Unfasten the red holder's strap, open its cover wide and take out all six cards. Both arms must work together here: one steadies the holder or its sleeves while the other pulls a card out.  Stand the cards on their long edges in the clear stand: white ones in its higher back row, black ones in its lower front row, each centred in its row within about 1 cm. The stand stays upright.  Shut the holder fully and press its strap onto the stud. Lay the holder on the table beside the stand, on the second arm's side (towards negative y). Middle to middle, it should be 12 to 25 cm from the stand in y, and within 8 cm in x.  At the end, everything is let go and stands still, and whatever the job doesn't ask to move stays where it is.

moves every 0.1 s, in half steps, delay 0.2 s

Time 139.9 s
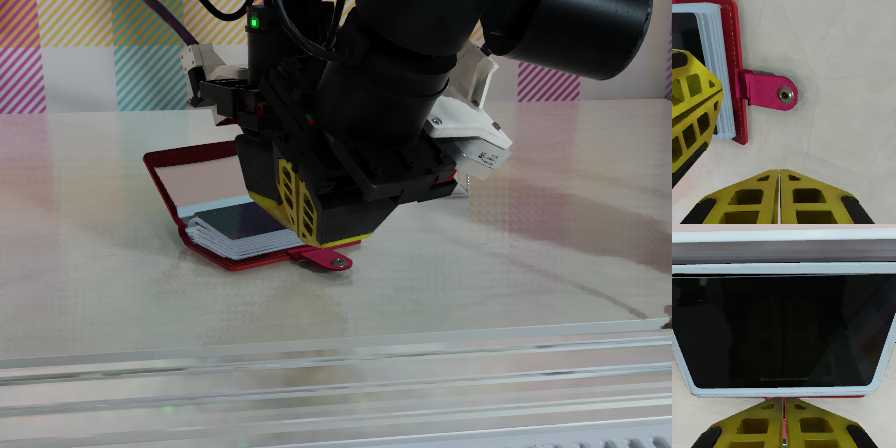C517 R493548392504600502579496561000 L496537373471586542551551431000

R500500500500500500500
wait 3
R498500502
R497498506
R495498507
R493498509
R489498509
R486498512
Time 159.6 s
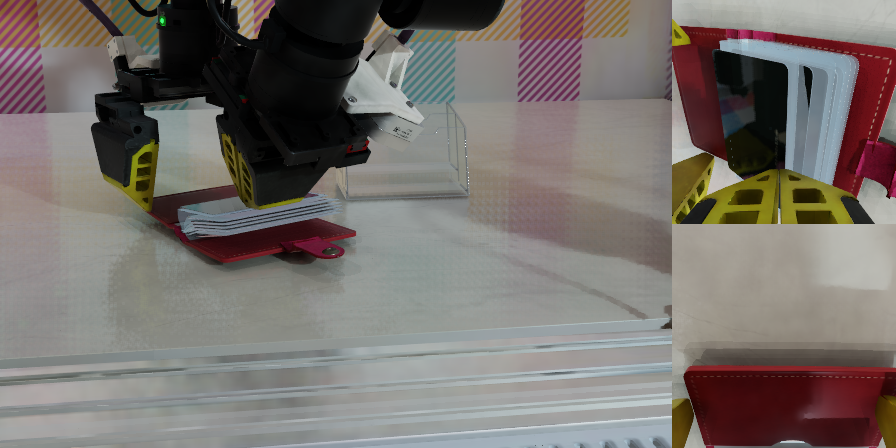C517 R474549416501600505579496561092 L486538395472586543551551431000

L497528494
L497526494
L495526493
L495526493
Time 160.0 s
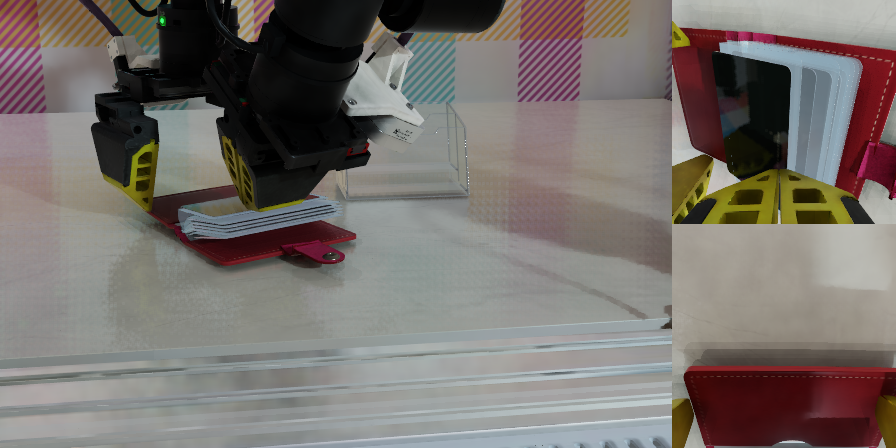C517 R474549416501600505579496561092 L486538395472586544552551431000

L495526493
L495524491
L497520492
L497520490495500503500
L497520490495500503500
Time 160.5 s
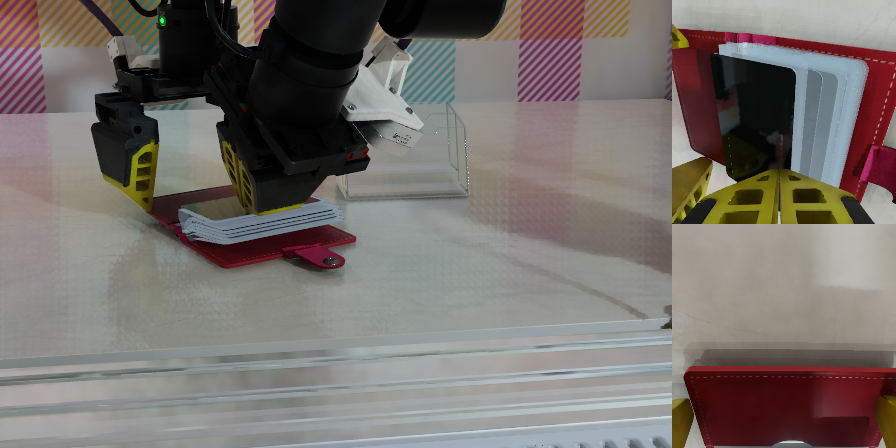C517 R474549416501600505579496561092 L486539396472585544551552432000

L497520490494500503500
L495518491494498501500
L497518490494498501500
L497518490494500501500
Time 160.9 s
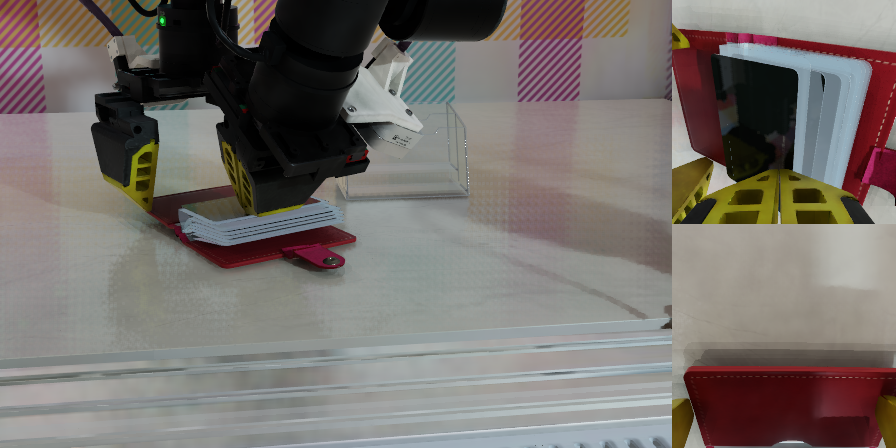C517 R474549416501600505579496561092 L486539396472585545551553432000

R502488500 L497518490494500501500
R502474500 L497518490494500501500
R511460493502502502500 L497518490494500501500
R520446485 L497518490494500501500
R530450476504504503500 L497516490494500501500
R530454474504504503500 L497516490494500501500
R525464479505506505500 L497512490494500501500
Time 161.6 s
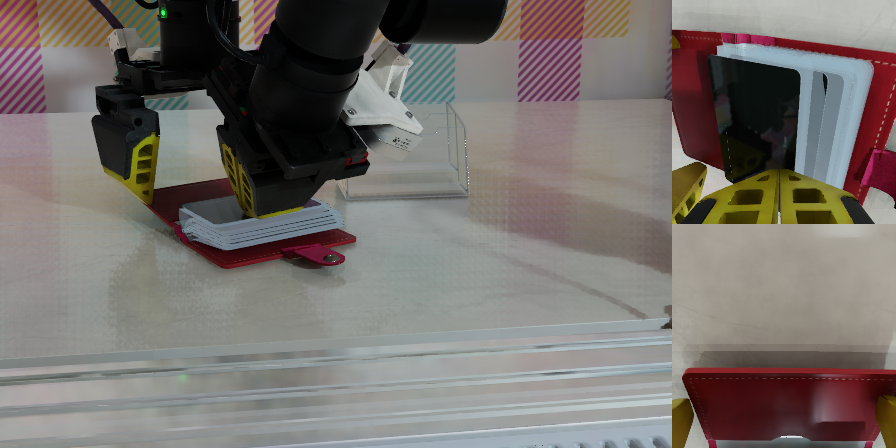C517 R476546415501600505579496561092 L486540396472585545551553432000

R512472486507504505500 L497510490494500501500
R506482487505504505500 L497510490494500501500
R504486488505504505500 L497508490
R504488488505504505500 L497508492
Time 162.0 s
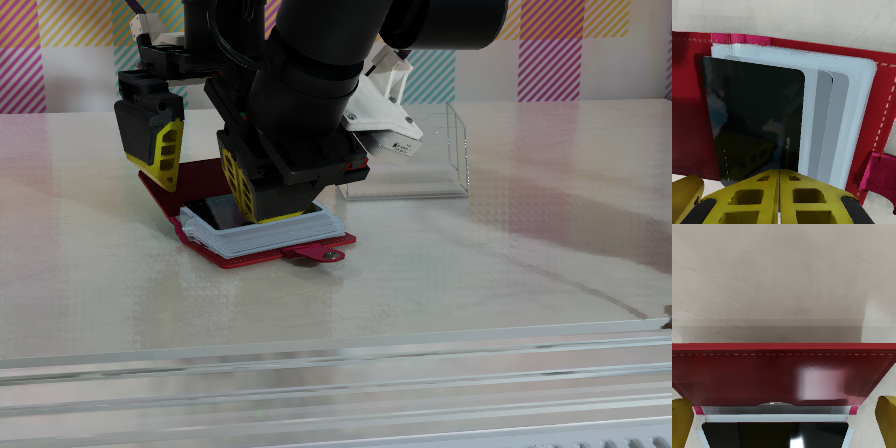C517 R479545413501600505580496560092 L486540396471585545551553432000

R503484490505502505500 L495508491
R499478494507502507500 L497508492
R497474495507502507500 L497508492
R496474497507502505500 L495508491
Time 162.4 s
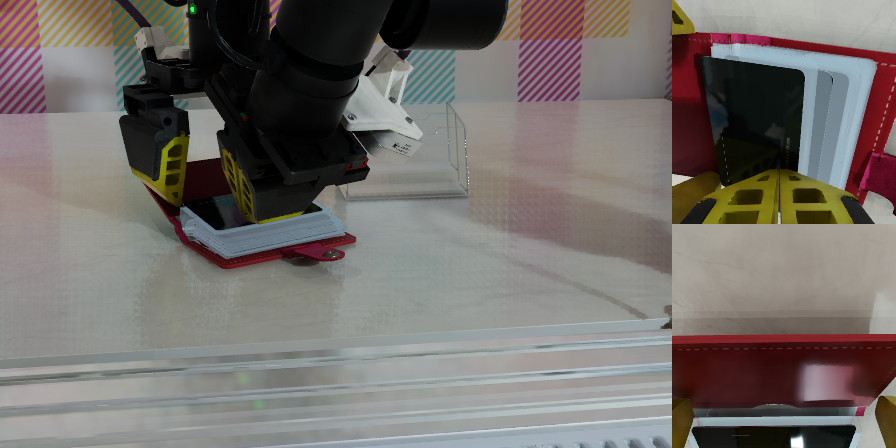C517 R480547411502600505580496560092 L486540396471585545551553432000

R498474498505502505500 L495508491
R498474498505502505500 L495508491
R500478498506502503500 L495508491
R500486500 L495508491
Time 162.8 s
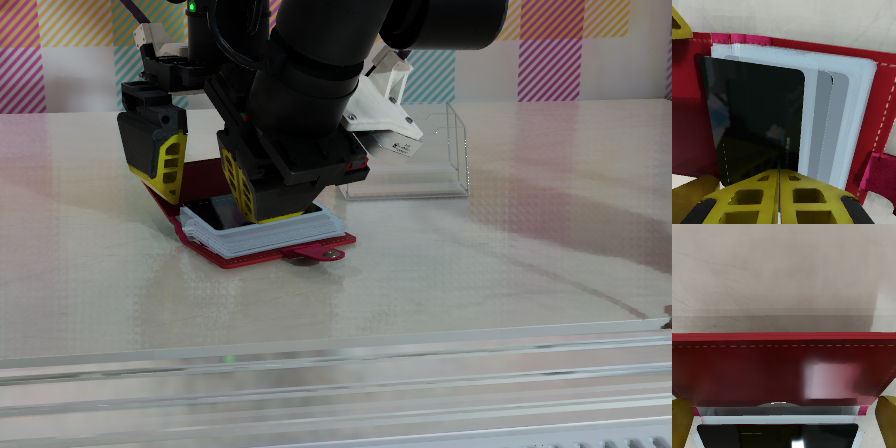C517 R480545411500600506580496560092 L486540396471585545551553432000

L495508491
R504504499 L497508492
R504506499 L497508492
R502504500 L495508491
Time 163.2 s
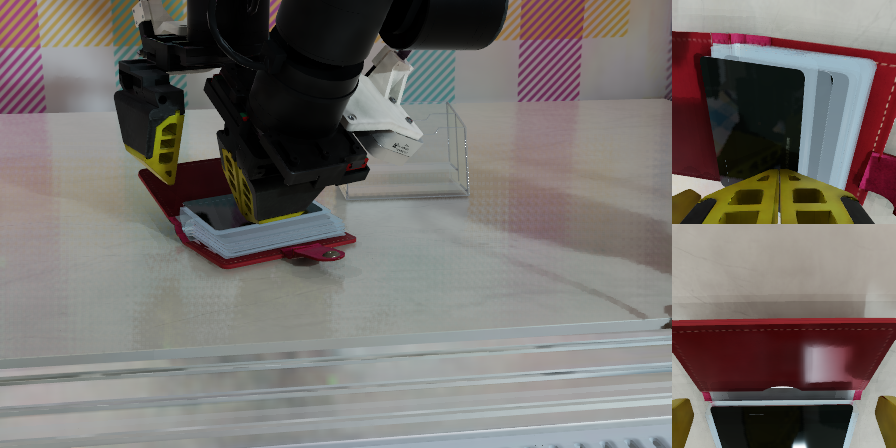C517 R480543411499600508581496559092 L486540396471585545551553432000

L495508491
L495508491
R490494515498500500488 L495510491
R480486529496500497488 L495514491
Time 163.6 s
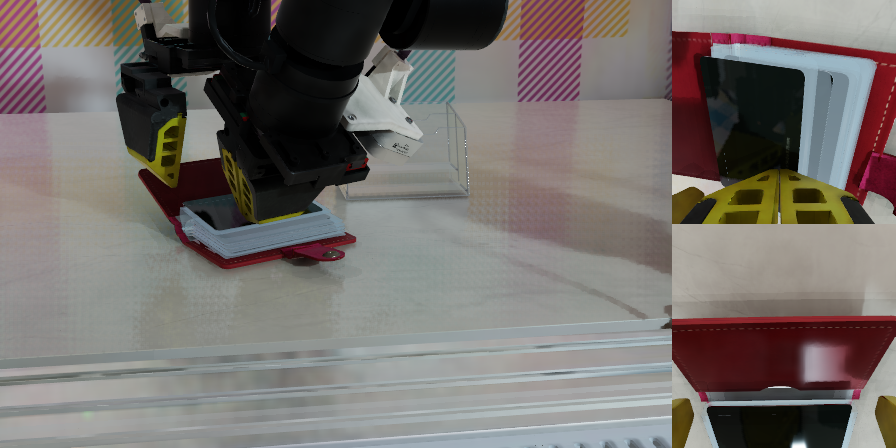C517 R480543411499600508581495559092 L486540396471585545551553432000

R472494543494500497483 L497516492
R478522541489498490489 L497520490
R504562527486498482494 L497520490
R518580517485496480500 L497518492
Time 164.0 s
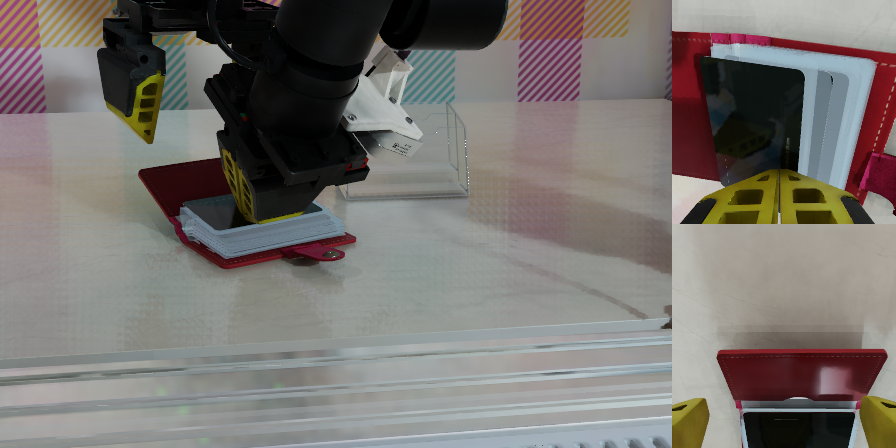C517 R471536417493599512581499558071 L486540396471585545551553432000

R522566503486496484500 L497518492
R512554504489496490500 L497518492
R507548507491496493500 L495518491
R507550507491496493500 L497518492
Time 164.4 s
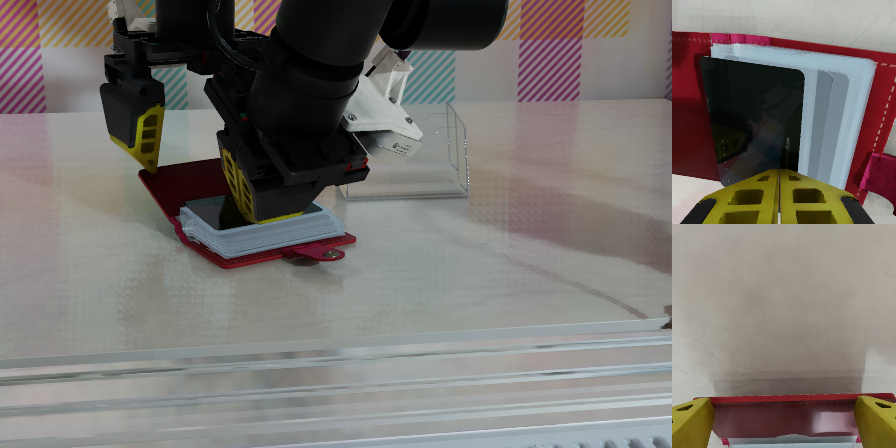C517 R472543418498600509581496558071 L486540396471585545551553432000

R507556507491496493500 L497518492
R505560507491496495500 L497520492
R505564507491496495500 L495518491
R507564507491498493500 L495518491
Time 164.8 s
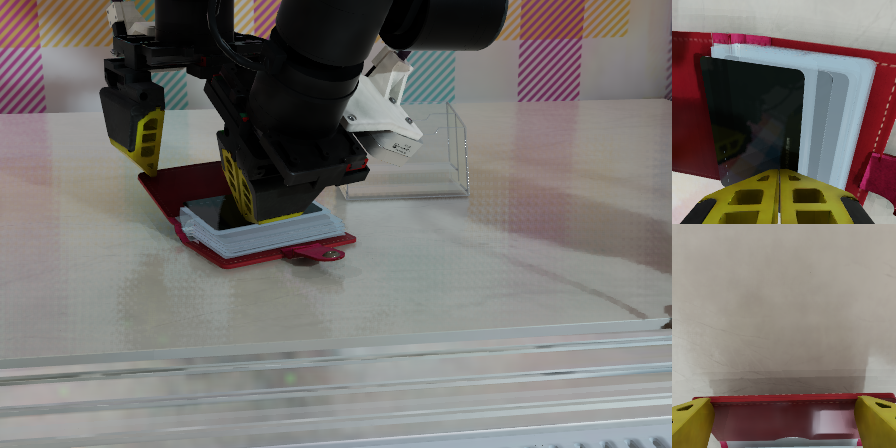C517 R472544418499600509581496558071 L486540396471585545551553432000

R509568505491498493500 L497518490
R510572503491498493500 L497518490
R512568504491498493500 L497518490
R512566502491498493500 L497518490
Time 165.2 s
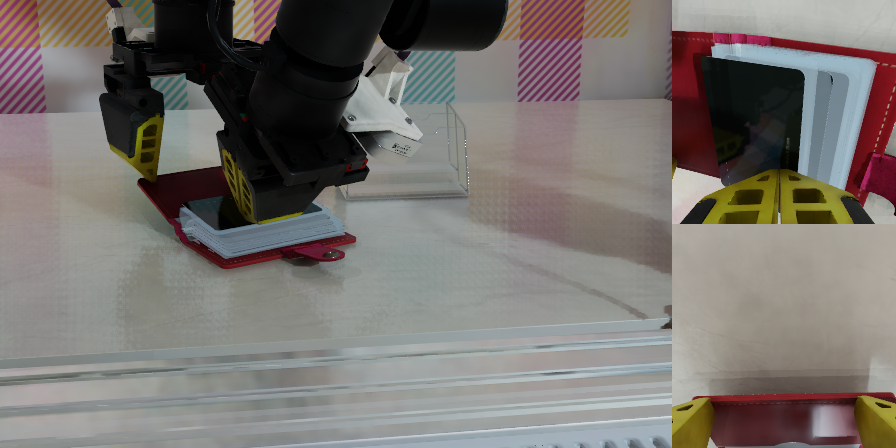C517 R472545419498600509581496558071 L486540396471585545551553432000

R512564502489496492500 L497518490
R512562502489496490500 L497518490494498501500
R514560502489496490500 L497518490494498501500
R512560502489498490500 L497518490494498501500
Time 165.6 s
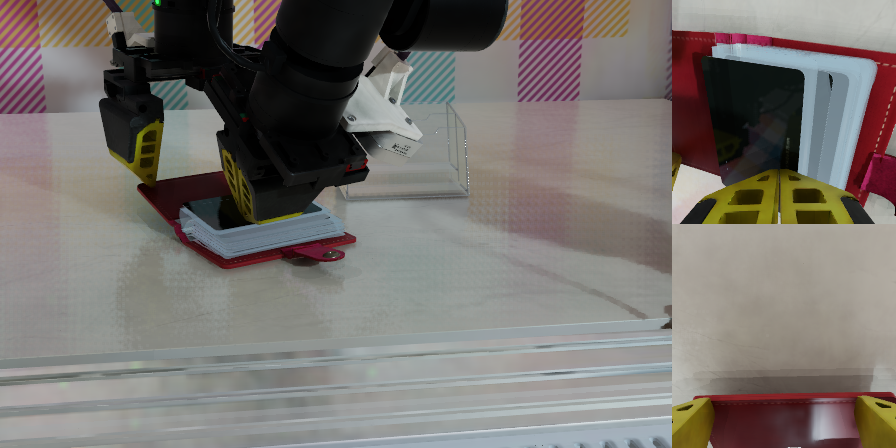C517 R472546419498600509581496558071 L486540396471585545551553432000

R512552500491498493500 L497520490494498501500
R510540499493500495500 L498520488492498499500
R510530499493500495500 L500522488492498499500
R512530498493500495500 L500522488492498499500
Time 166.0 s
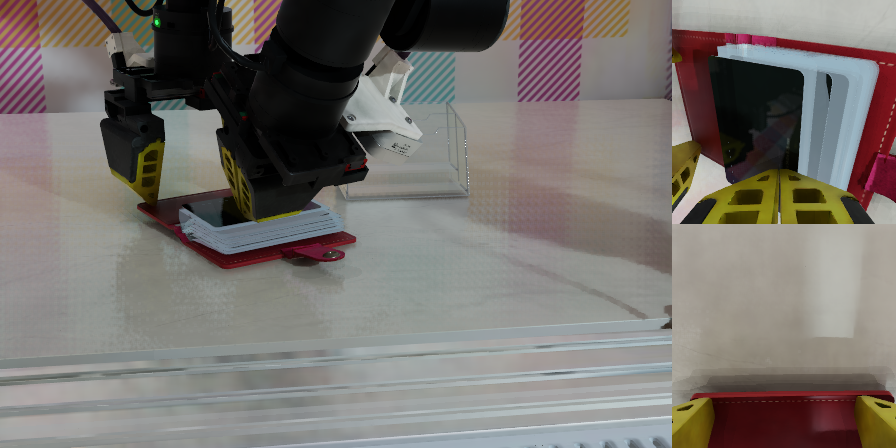C517 R472550419499600508580496559071 L486540396471584546550555433000

R512528498493500495500 L500522486492498499500
R510520499495500495500 L500522486490498499500
R510518499 L500522486490498499500
R510518499 L500522486490498499500
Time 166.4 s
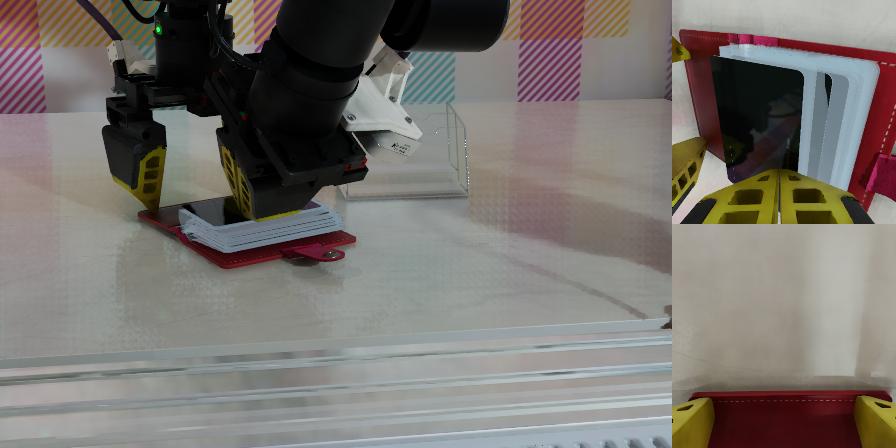C517 R472551420499600507580496559071 L486540396470584546550555433000

R508498499497500495515 L500522486490498499500
R506478499497500495515 L500522486490498499500
R509462493495500493516 L500522486490498499500
R514446486493500493509 L500522486490498499500
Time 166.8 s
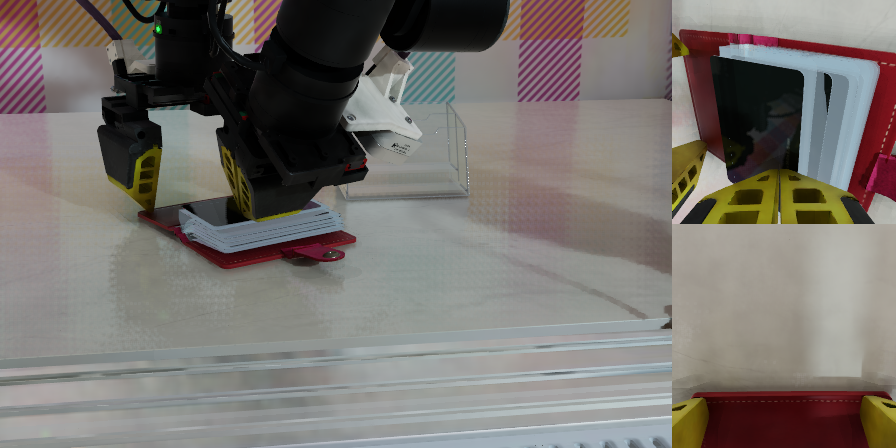C517 R472551420499600507580496560085 L486540396470584546550555433000

R525438467491500493505 L500522486490498499500
R535436450489500490500 L500520486490498499500
R538444445489500492500 L500518486492498499500
R543444441491500493500 L500518486492498499500
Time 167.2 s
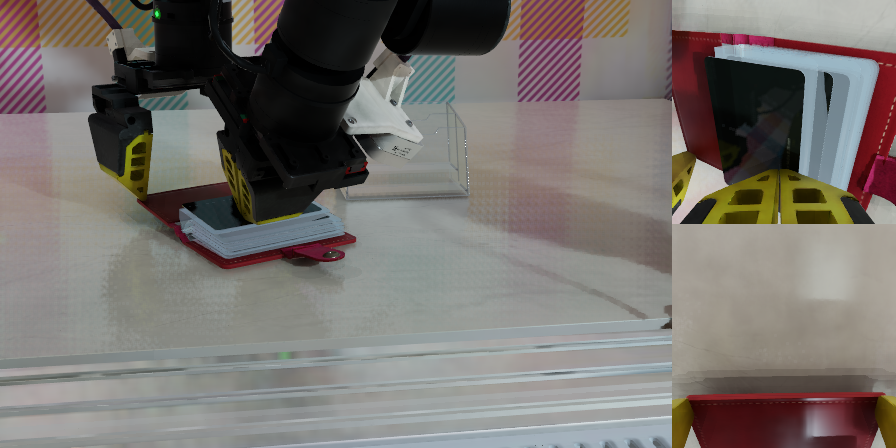C517 R473548420502600505580496559092 L486540396470584546550555433000

R535444448493502495500 L500518486492498499500
R522446457 L498518488492498499500
R511444463 L498518488492498499500
R507448465 L498518488492498499500
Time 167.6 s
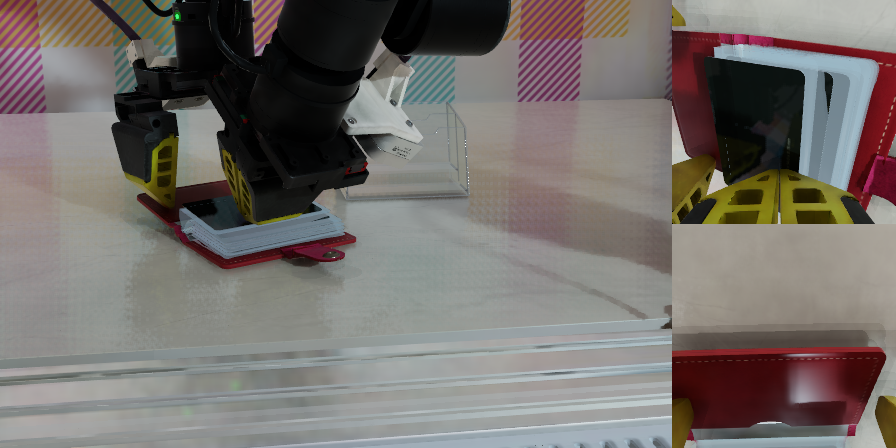C517 R479548415507600500580494560093 L486540396470584546549555433000

R500454470501502506500 L500518488492498499500
R498458471503502508500 L500518488492498499500
R495460475505502509500 L500518488492498499500
R493460475503500508500 L500518488492498499500
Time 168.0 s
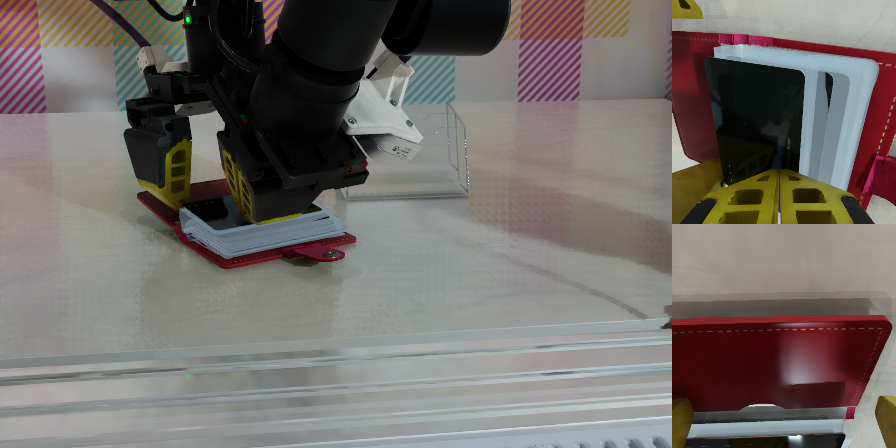C517 R482549412509600499580494559093 L486540396470584546549555433000

R493460475501500506500 L498518488492498499500
R493458475 L500518488492498499500
R493458475 L500518488492498499500
R493458475 L500518488492498499500
